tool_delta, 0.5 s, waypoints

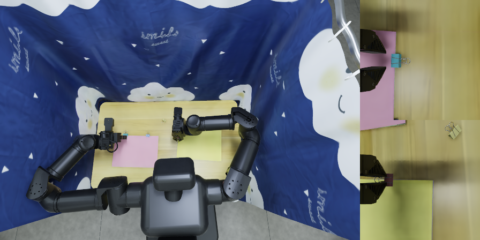R -29 1199 242, -5 99 -13, 100 5 -4, 10. L -396 1198 253, 0 98 21, 100 0 0, 24. Camera 1273, -1 96 29, 100 1 0

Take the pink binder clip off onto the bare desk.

R598455487504506500490 L500500500500500500498
